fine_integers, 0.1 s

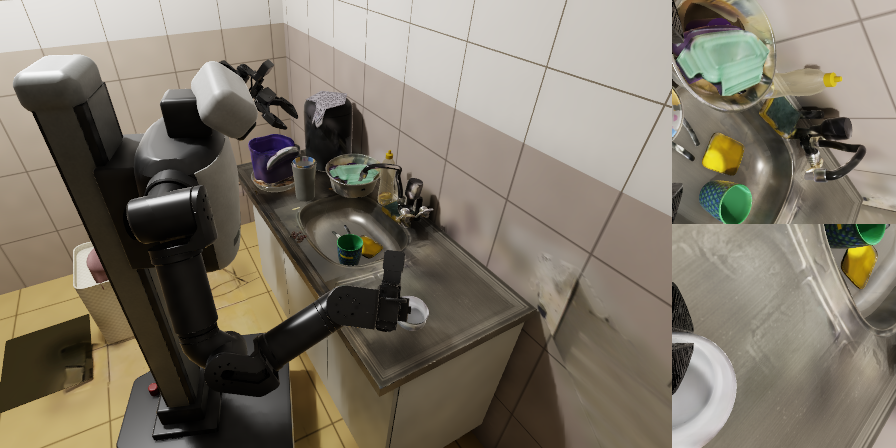R 488 -164 93, 31 62 -72, 92 -38 8, 5. L 265 561 309, 73 -36 -58, -46 -89 -2, 92. Camera 228 -883 936, 11 79 -60, 99 -13 0
48828,-16386,9279,-21571,-14952,-9303,530,26536,56120,30883,25529,-6356,13156,9240

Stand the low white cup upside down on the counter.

48524,-15619,9312,-21391,-14672,-9300,0,26536,56120,30883,25529,-6356,13156,9240
